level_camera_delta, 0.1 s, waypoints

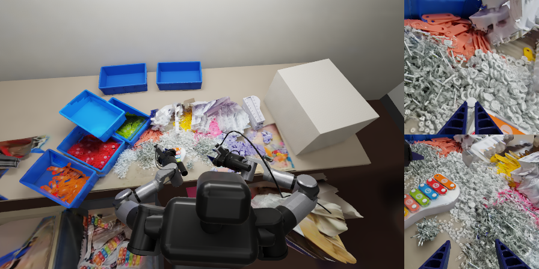R 76 1116 476, -69 50 53, 61 0 80, 49. L -221 1188 529, -36 52 78, 80 -27 54, 10. Camera 1284, 2 88 48, 100 -2 0

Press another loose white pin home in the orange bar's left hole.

R505499497499500500501 L518512509499512522490
